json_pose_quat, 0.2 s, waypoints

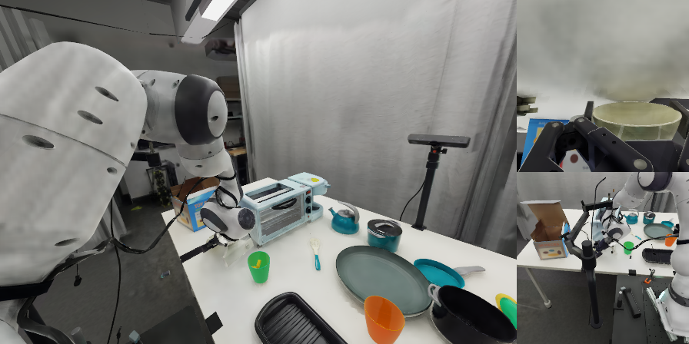R 509 -347 16, 75 16 -65, -21 98 -1, 82. Camera -188 -173 538, 80 -52 -29, -57 -82 -9
{"arm": {"position": [0.509, -0.347, 0.016], "rotation": [0.418, -0.100, 0.902, 0.040], "gripper": 0.082}}

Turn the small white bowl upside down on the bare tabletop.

{"arm": {"position": [0.490, -0.345, 0.010], "rotation": [0.424, -0.101, 0.899, 0.049], "gripper": 0.041}}
